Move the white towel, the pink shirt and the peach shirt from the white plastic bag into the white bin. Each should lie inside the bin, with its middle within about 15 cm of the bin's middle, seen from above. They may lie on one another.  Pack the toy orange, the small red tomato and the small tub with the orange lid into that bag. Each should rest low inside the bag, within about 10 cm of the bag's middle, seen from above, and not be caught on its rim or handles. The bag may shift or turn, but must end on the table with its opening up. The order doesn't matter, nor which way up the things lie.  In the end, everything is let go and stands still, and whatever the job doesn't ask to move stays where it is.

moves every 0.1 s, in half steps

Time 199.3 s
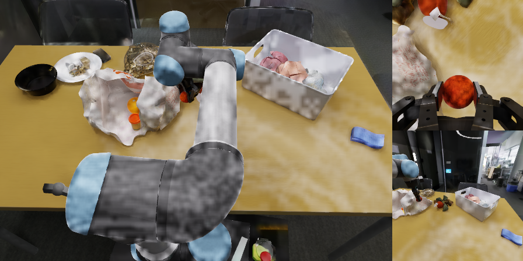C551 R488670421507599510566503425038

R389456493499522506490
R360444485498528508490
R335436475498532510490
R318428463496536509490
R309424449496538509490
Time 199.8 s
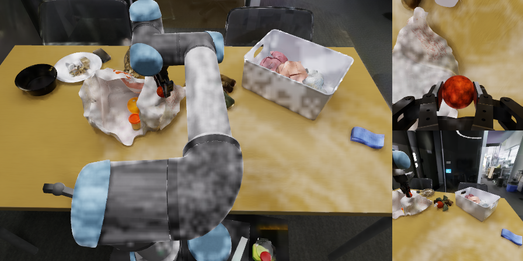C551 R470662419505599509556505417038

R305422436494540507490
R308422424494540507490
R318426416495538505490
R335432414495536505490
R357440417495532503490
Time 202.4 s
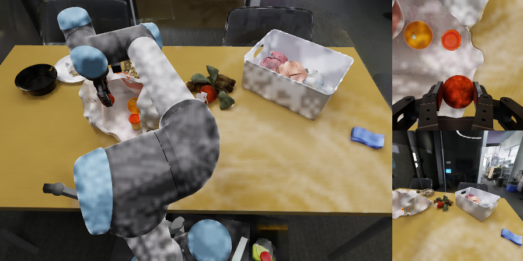C551 R422669414502600504527503404038

R490748588
R495698567
R501706558
R507688543
R508656530502498500490
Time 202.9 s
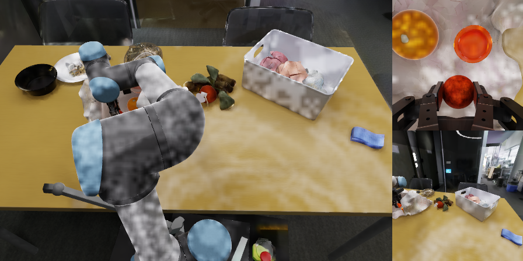C551 R421701424502600504527503404038

R508612520
R506568512
R503536507
R501518504
R501508504
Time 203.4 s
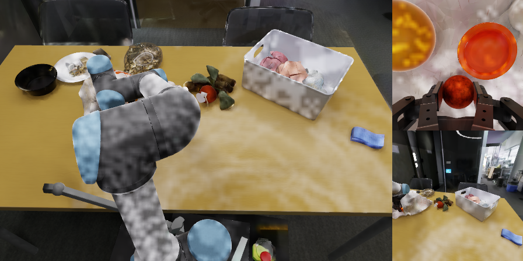C551 R422712426502600504528503404038

R502504502
hold
hold
hold
R500498500500500500520
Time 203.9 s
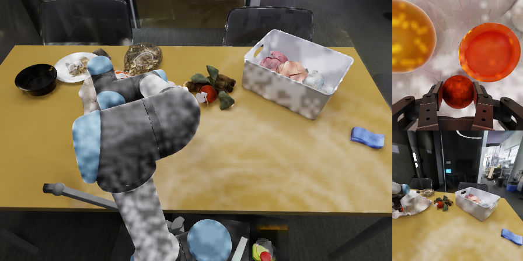C551 R422712426502600504528504404038

R500498500500500500520
R500498500500500500520
R500498500500500500520
R500498500500500500518
hold
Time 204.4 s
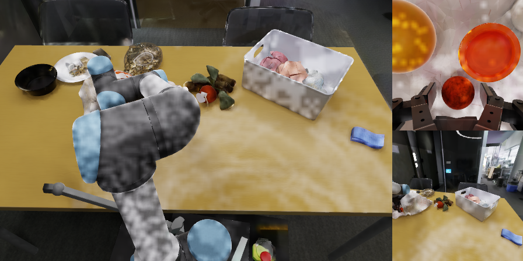C551 R422712426502600504528504404058

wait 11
R498484498
R498446491
R498390481
R500328463
R503278441
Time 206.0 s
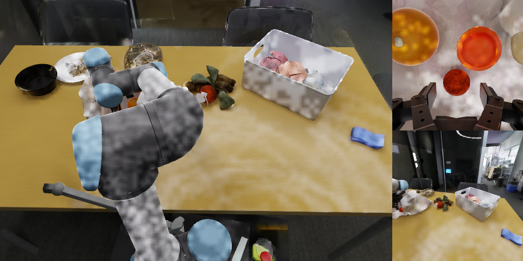C551 R422701424502600504528504404058

R510248420
R510298430
R516304420
R518326418
R518356428
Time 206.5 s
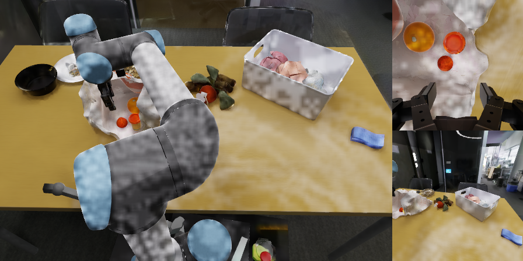C551 R424669414502600504528504404058

R514398446
R508438465
R504468480
R500486490
R499494496
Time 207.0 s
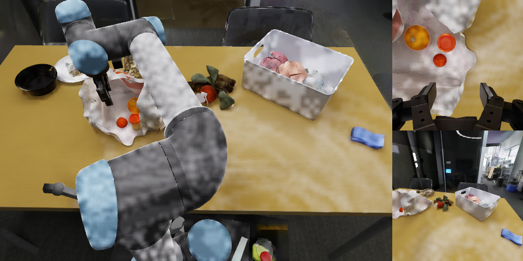C551 R426659408502600504528504404058

hold
hold
hold
hold
hold
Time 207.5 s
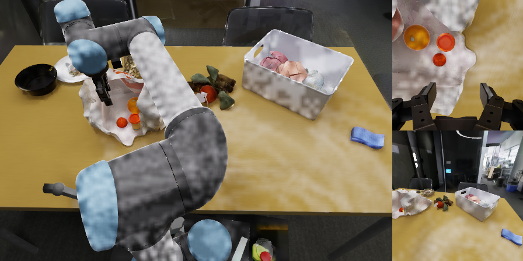C551 R425658408502600504528504404058

hold
hold
hold
hold
hold
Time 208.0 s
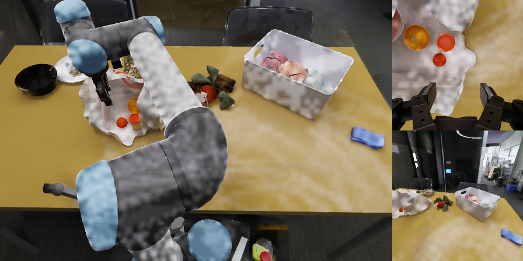C551 R425658408502600504528504404058

hold
hold
hold
hold
hold
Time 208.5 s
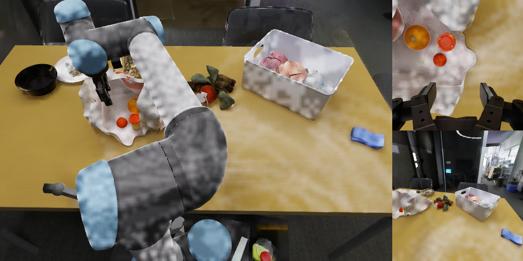C551 R425659408502600505528504404058

done
